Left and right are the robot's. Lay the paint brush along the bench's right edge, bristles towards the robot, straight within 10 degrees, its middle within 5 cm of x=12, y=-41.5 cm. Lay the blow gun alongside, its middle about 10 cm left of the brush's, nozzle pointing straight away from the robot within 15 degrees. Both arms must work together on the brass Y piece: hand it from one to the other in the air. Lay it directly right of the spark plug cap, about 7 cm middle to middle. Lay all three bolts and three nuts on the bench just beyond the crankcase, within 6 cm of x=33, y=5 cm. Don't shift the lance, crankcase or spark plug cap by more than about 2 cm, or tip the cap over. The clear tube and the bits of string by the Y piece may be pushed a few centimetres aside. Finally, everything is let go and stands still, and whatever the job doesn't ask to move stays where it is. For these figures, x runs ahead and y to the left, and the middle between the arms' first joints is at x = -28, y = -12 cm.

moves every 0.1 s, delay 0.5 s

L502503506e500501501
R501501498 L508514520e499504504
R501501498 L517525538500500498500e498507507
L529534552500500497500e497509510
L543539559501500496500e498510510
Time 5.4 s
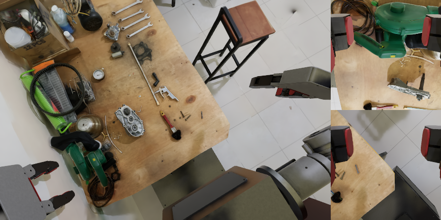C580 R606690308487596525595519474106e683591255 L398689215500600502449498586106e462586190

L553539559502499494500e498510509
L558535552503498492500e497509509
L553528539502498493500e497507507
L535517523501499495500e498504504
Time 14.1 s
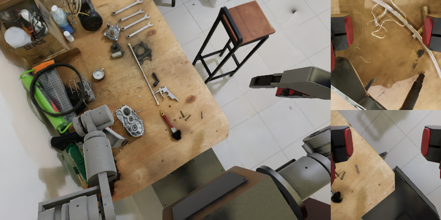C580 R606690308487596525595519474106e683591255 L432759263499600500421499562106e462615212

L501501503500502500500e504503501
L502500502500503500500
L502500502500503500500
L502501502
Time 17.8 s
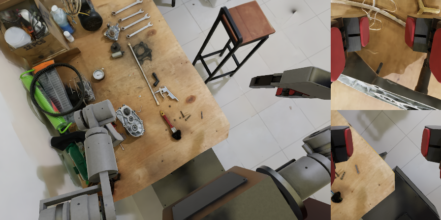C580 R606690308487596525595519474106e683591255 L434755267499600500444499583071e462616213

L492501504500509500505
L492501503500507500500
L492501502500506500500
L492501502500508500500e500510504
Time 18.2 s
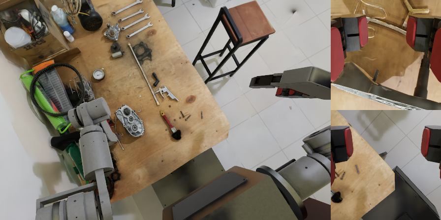C580 R606690308487596525595519474106e683591255 L429755269499600500455499589067e459618214

L492500503500508500500e501511505
L496500502500505500500
L496501501500504500500
L494501502500505500500
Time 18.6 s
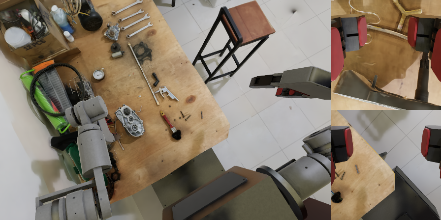C580 R606690308487596525595519474106e683591255 L427755270499600500466499594065e458620215

L494501502500505500500
L495501501500504500500e499509503
L495500501500504500500e501509504
L498500501
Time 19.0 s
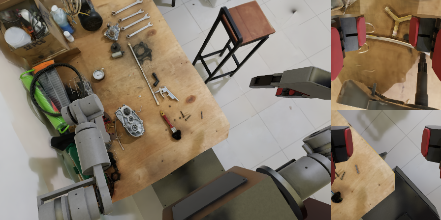C580 R606690308487596525595519474106e683591255 L424756271499600500475499597070e457623216

L498500501500502500500
L497500501499503500500
L497500501500503500505
L497501500500503500500
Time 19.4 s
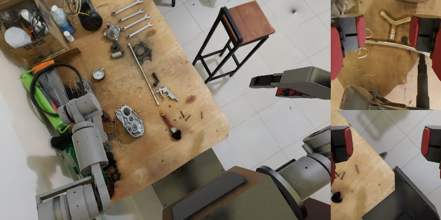C580 R606690308487596525595519474106e683591255 L421756272499600501482499598073e456624217

L497500501e499506502
L496500501500502500500
L497500501
L498500501500502500505
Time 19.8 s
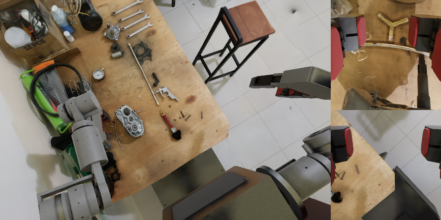C580 R606690308487596525595519474106e683591255 L421756273499600500486500599073e456626217

L498500501500503500500
L498500500
L498500500
L498500501500502500500
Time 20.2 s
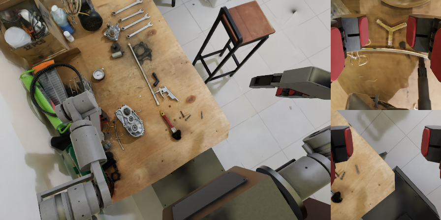C580 R606690308487596525595519474106e683591255 L419756273499600500489500599073e455627218

L497500501500503500505
L497500501e501506502
L498501500500502500500e502506502
L499501500
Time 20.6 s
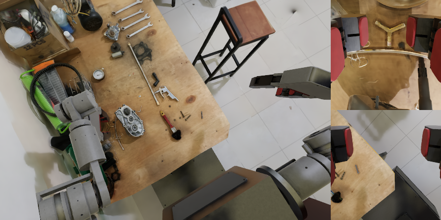C580 R606690308487596525595519474106e683591255 L419756273499600500492500600065e454628218

hold
L499500500500500500505
hold
hold
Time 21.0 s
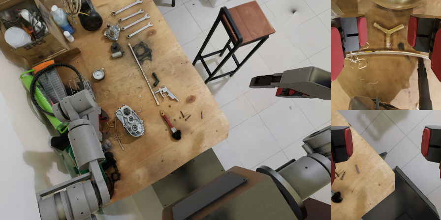C580 R606690308487596525595519474106e683591255 L417756274499600500495500600063e454629218

hold
L500499500500500500506
hold
hold
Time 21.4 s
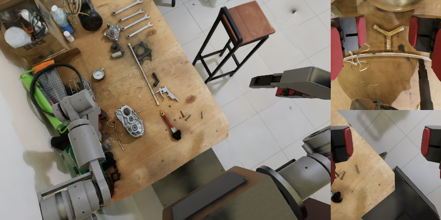C580 R606690308487596525595519474106e683591255 L417756274499600500496500600068e454629218

hold
hold
L500500500500500500506
hold
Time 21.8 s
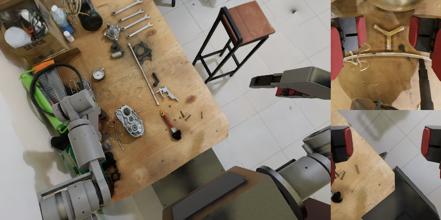C580 R606690308487596525595519474106e683591255 L417756273499600500496500600071e454629218

hold
hold
hold
hold
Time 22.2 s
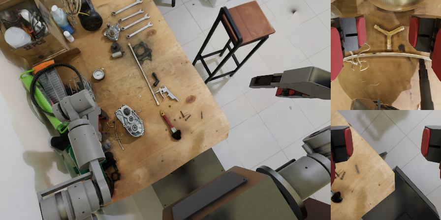C580 R606690308487596525595519474106e683591255 L417756273499600500496500600073e454629218

hold
hold
hold
hold
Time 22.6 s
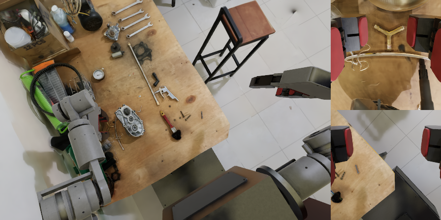C580 R606690308487596525595519474106e683591255 L417756273499600500496500600073e454629218

hold
hold
hold
hold
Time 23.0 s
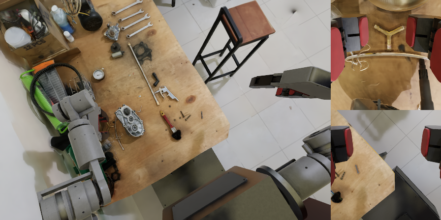C580 R606690308487596525595519474106e683591255 L417756273499600500496500600069e454629218

hold
hold
hold
hold
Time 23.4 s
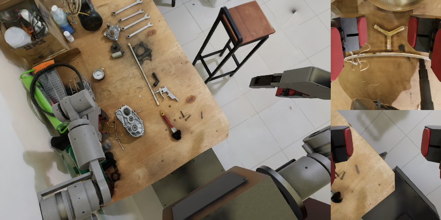C580 R606690308487596525595519474106e683591255 L417756273499600500496500600064e454629218

hold
L500500500500500500505
hold
hold
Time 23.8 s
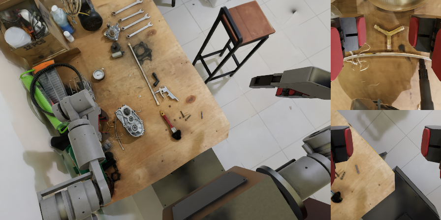C580 R606690308487596525595519474106e683591255 L417756273499600500496500600066e454629218

hold
hold
L500500500500500500505
hold
